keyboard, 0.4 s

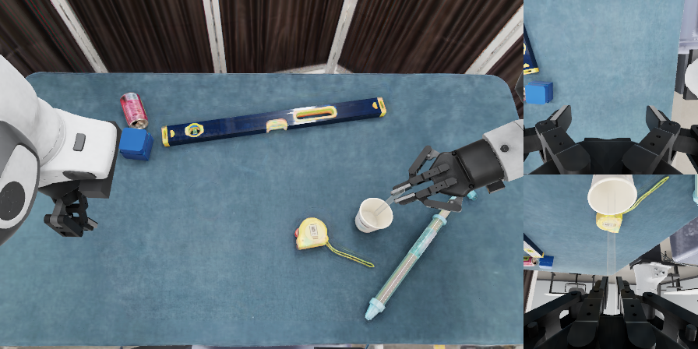R 268 634 204, -82 52 -24, 28 0 -96, 10. L -253 541 169, -1 100 -2, -2 -2 -100, 85. Camera 847, 1 93 35, 100 -1 0

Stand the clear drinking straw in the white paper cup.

R> a1 f46 l2
